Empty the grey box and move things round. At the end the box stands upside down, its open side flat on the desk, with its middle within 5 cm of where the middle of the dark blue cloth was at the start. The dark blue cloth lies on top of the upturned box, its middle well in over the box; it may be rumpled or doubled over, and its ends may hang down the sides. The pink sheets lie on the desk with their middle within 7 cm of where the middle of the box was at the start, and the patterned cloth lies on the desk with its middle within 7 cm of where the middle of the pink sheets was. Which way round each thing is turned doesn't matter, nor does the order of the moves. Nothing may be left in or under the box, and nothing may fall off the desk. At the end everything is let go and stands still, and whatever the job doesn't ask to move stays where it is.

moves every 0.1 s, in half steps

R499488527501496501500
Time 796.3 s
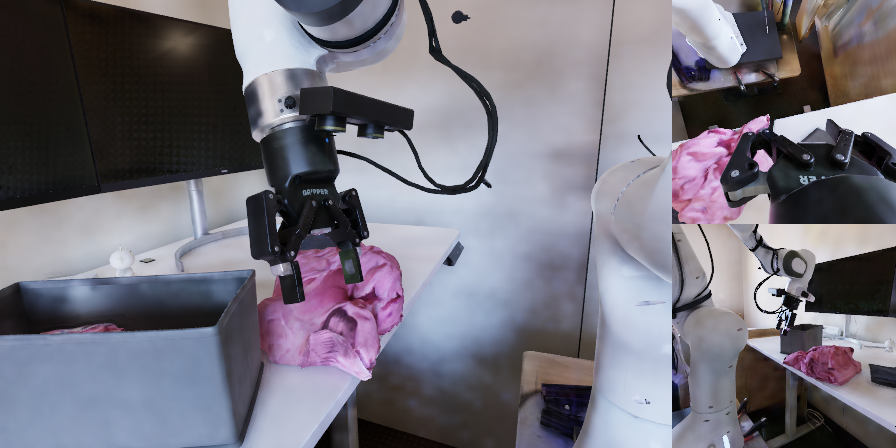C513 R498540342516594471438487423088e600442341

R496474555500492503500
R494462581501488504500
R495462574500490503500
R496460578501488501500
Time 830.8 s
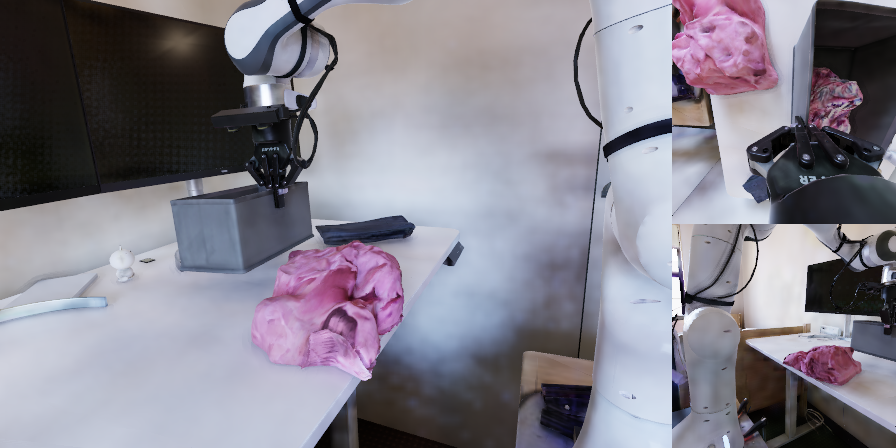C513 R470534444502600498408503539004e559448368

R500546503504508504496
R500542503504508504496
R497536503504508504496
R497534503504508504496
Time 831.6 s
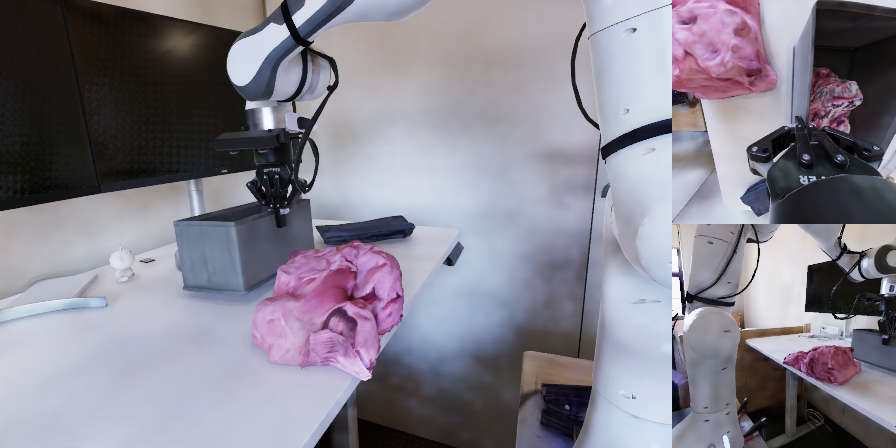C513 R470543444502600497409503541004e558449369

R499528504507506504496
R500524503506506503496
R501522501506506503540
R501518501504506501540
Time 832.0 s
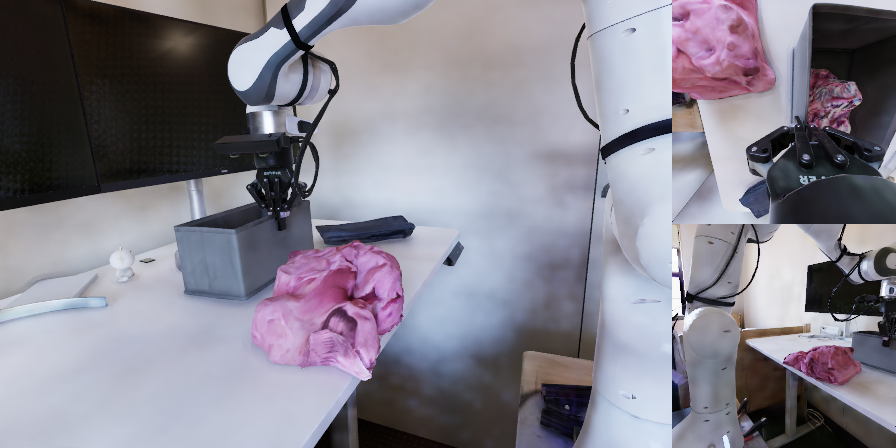C513 R470544444501600498409502541010e558449369

R501516501504506501540
R501516501504506501534
R501516501504506501525
R503514500504504501516
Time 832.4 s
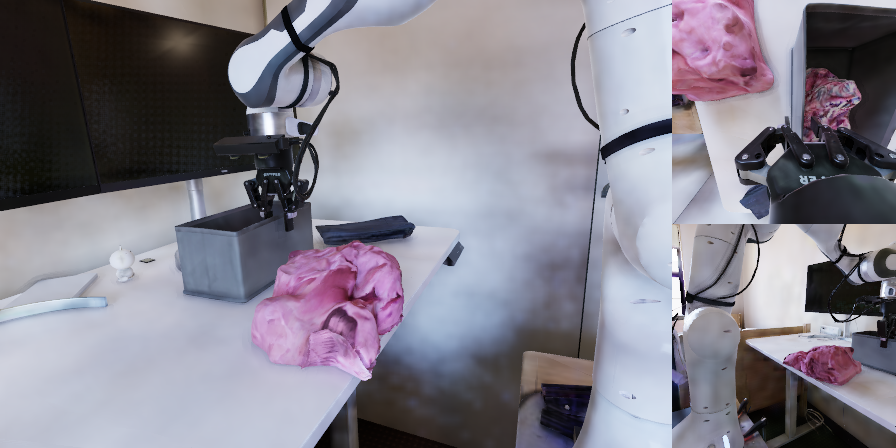C513 R470545445500600499410501543046e557449369

R504512499503502500507
R504506499
R504500499
R503496500
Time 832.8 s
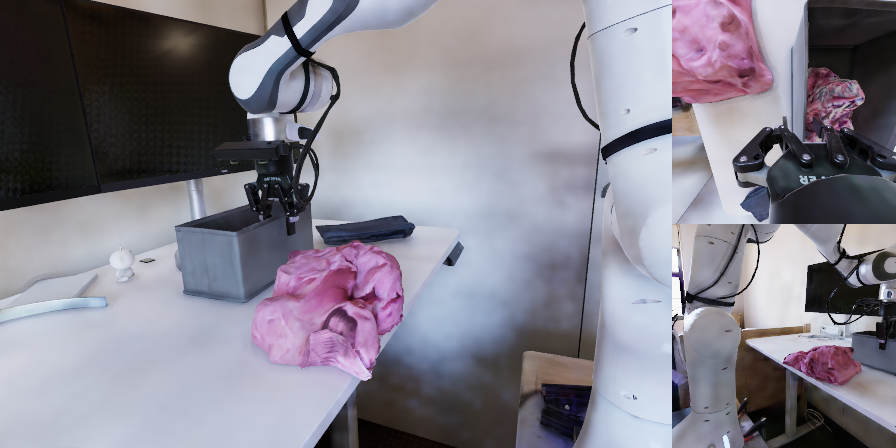C513 R470547444500600500410500543049e557449369

R503494500
R503494500
R503494500
R503496500
R504496499
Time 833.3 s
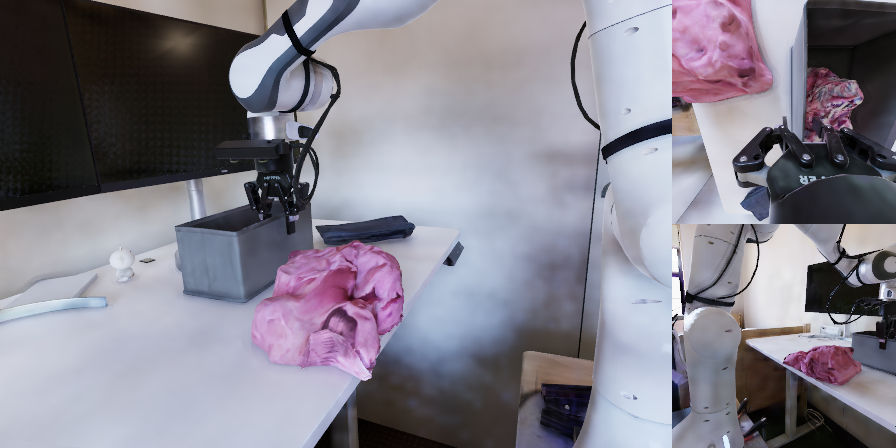C513 R470546445500600500410500543049e558448369

R504498499
R504500499
hold
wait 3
R500454497500494500500
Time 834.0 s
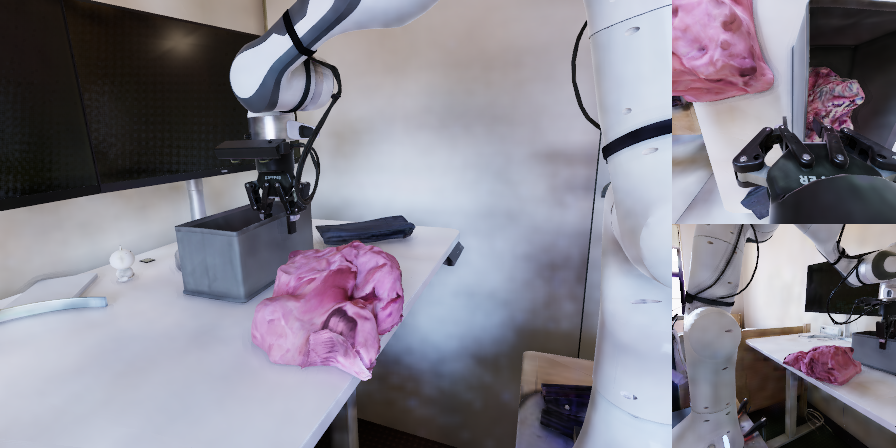C513 R470546445500600500410500543049e558448368

R501410496500486500500
R507394482499474501500
R514394469497462500500
R518426459496454499505
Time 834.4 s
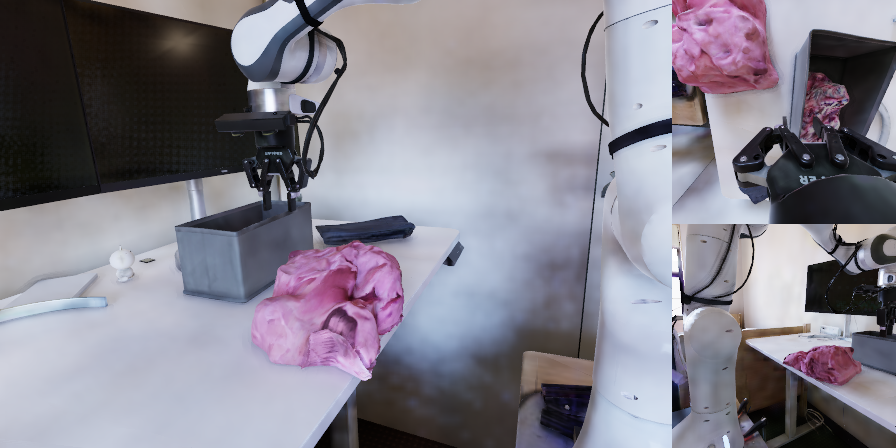C513 R472533442499600501406498533050e563446366

R521454453497448497505
R522482446497444497507
R526498442499442496500
R531502435497442497506
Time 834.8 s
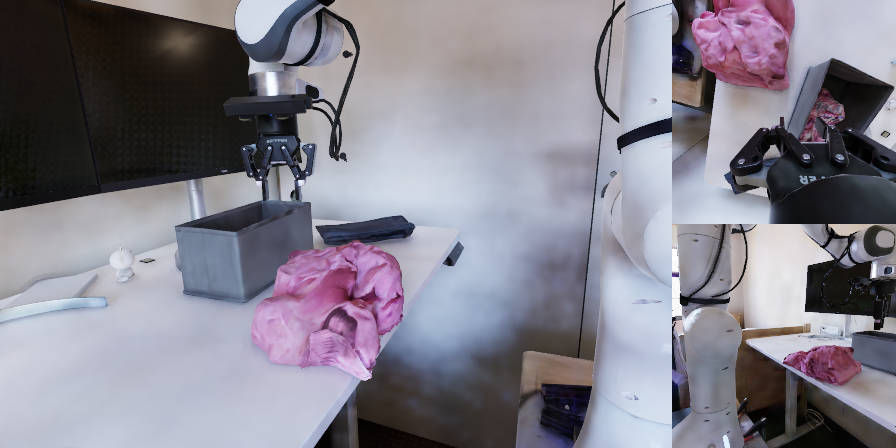C513 R474529435500600501400499509058e568444362

R532502433499442499500
R532498433499442499506
R532498436500442500500
R531498438499442501506
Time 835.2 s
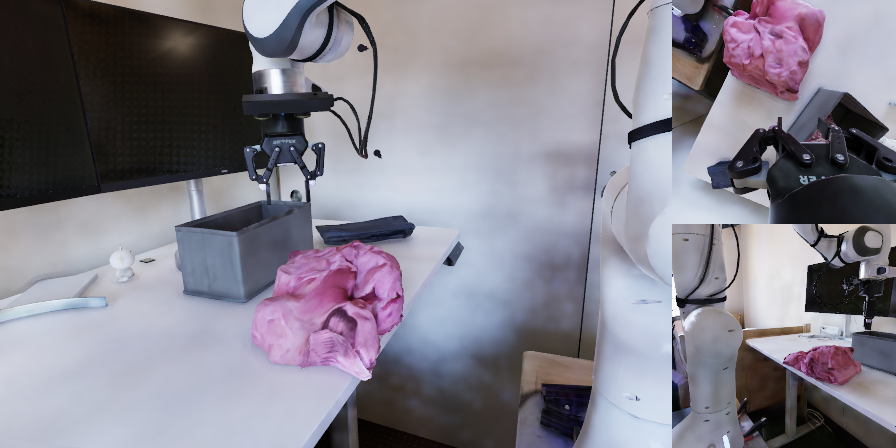C513 R478529427501600500401501485065e574442359

R529498439500442503500
R529498439500442503506
R528498440500442503500
R525498440501442504506
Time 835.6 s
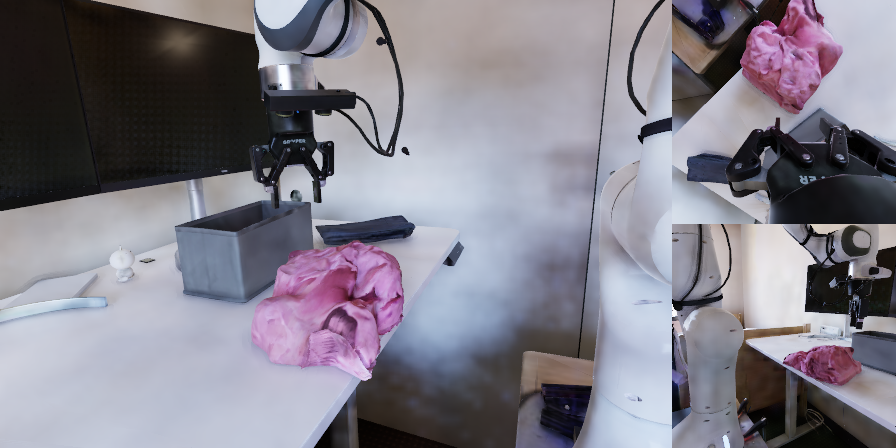C513 R483529417501600499410501456071e582441354

R524498442501442504500
R524498442501442504506
R524498442501442504500
R522498443501442504506
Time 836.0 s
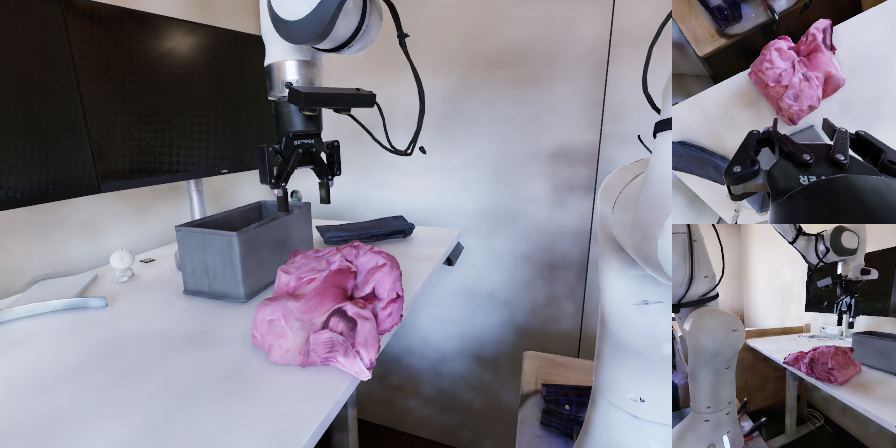C513 R488529408502600498425500434078e589441351

R522496443503442506500
R521496445503442506506
R521496445503442506500
R518498450503442506506
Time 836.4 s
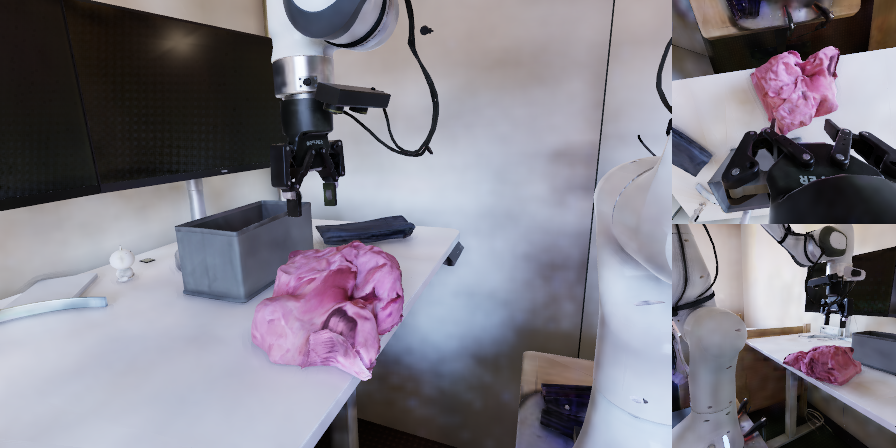C513 R492530399502600499445500416084e597441349

R515502456501444504500
R507500473501458504500
R503508483501468504500
R499512490501474504500
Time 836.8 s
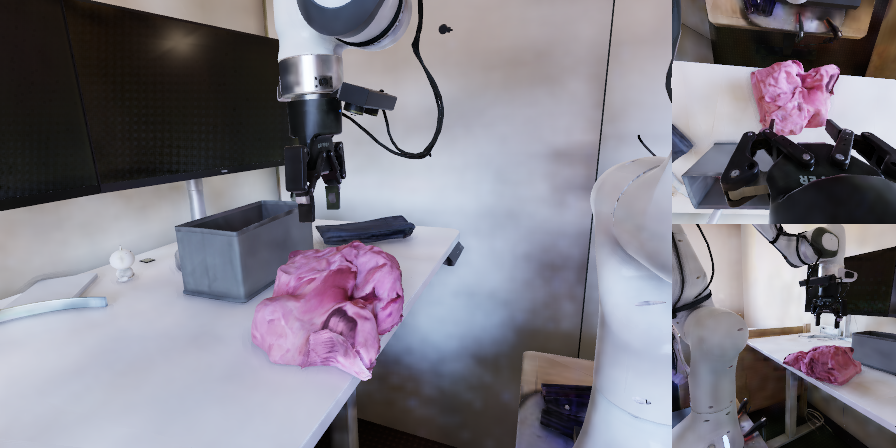C513 R494531394502600499462499407087e601442348

R496516493501476504500
R494516494501478504500
R493514496503480506500
R493510496503482506500
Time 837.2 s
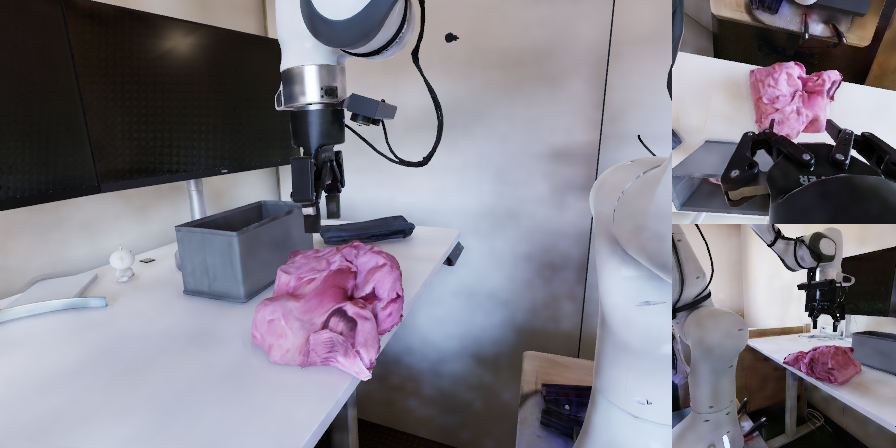C513 R495534392502600499469499405087e602442348

R493510496501482504500
R494506497501484504500
R492500500501488504500
R490496504501492504500
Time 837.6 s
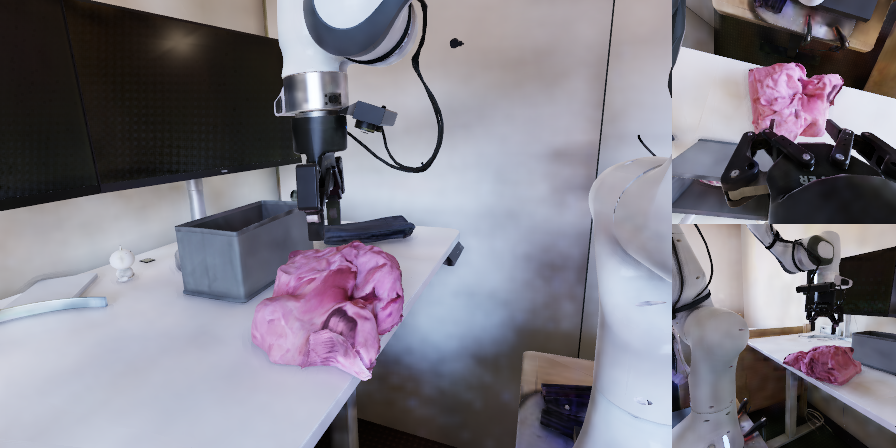C513 R496536391502600499475500403087e603442348

R489494506501494504500
R487492507503494506500
R487492507501494504500
R490494504501496504500
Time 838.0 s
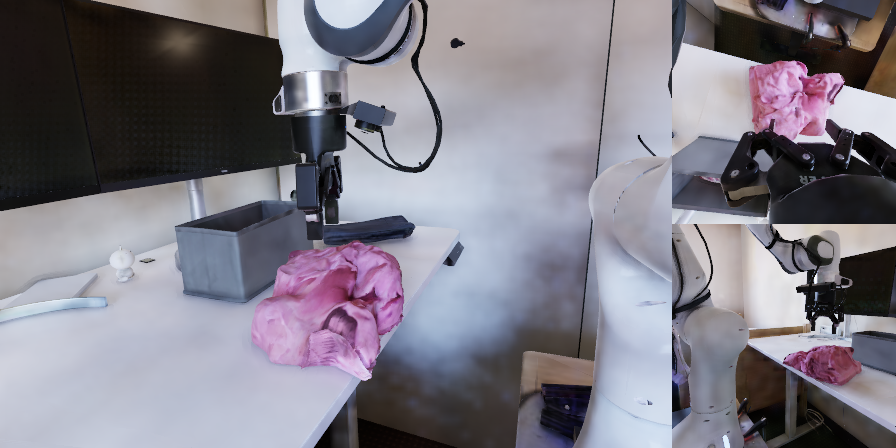C513 R495536391501600500476500403087e603442348

R493496504
R496496504
R497498503
hold
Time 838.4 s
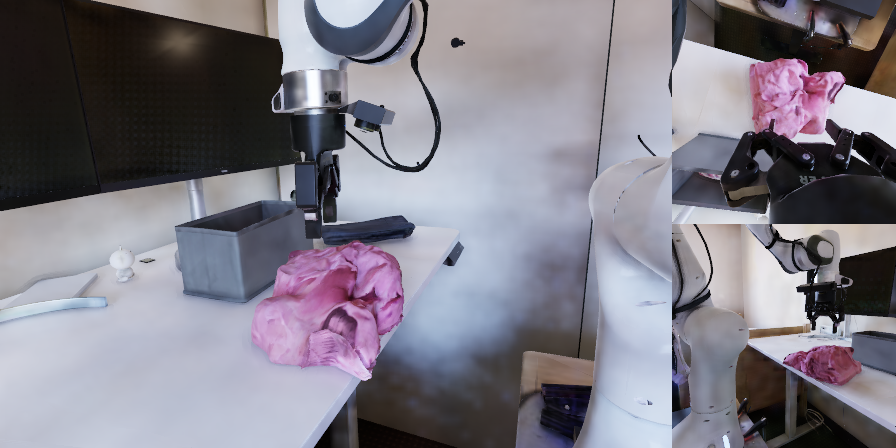C513 R495535391500600500477500403087e603442347

hold
R508522500500506500500
R517550497500512500500
R520576497500512500500
R518592496499510499500
R514596497499508499500
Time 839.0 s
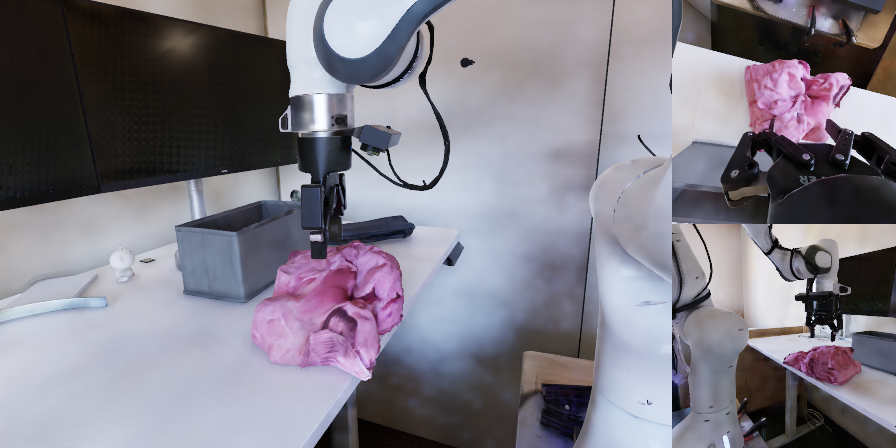C513 R496544391499600500475500403087e603442348

R508598500499508499500
R503574503500506497500
R503552503500506497500
R501534504500506497460
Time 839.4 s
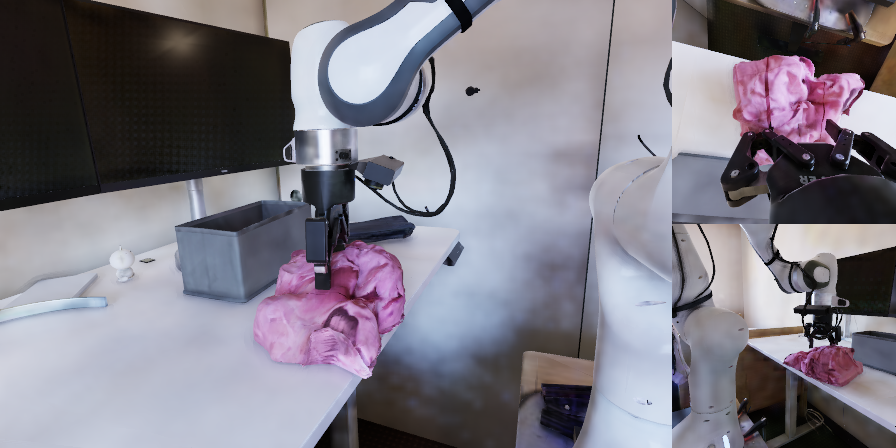C513 R497554390499600500475500403085e599442349

R501522504500506497460
R501516504500506500460
R503514503499506499460
R503514500500506497460
